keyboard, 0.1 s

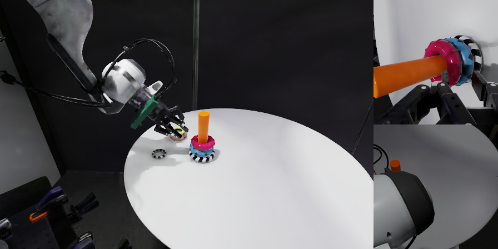R -21 391 650, 73 67 -12, -66 74 10, 37. Camera 500, -1 48 88, 100 1 0

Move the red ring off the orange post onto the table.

> d1 f1 x1
